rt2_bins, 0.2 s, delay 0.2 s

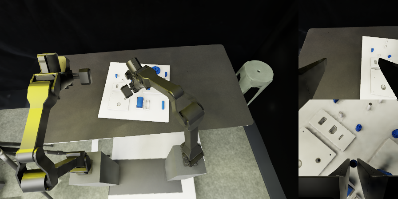R 385 -15 74, 38 22 -90, 53 -85 1, 9. L 352 246 265, 75 -1 -66, -2 -100 -1, 86. Camera -115 -49 865, 47 -3 -88, -8 -100 0

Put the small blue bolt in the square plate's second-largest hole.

0 124 137 127 126 131 134 255 128 128 128 128 128 128 0
